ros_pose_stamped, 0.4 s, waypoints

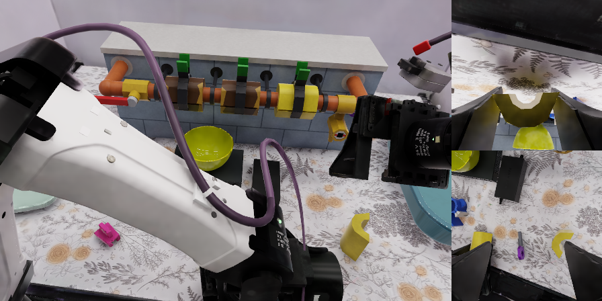R 213 -177 199, 65 36 -67, 24 -93 -26, 93. L 112 -9 22, 23 2 -97, -27 96 -4, 61. Camera -113 2 519, 72 5 -69, 11 -99 4
right_pose: {position: {x: 0.2132, y: -0.1768, z: 0.1986}, orientation: {x: -0.911, y: -0.063, z: -0.370, w: 0.170}}
right_gripper: {position: 0.0926}
left_pose: {position: {x: 0.1118, y: -0.0089, z: 0.0216}, orientation: {x: -0.138, y: 0.984, z: -0.003, w: 0.115}}
left_gripper: {position: 0.0610}

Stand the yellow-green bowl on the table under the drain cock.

left_pose: {position: {x: 0.1128, y: 0.0058, z: 0.0161}, orientation: {x: -0.124, y: 0.984, z: 0.029, w: 0.127}}
left_gripper: {position: 0.0212}
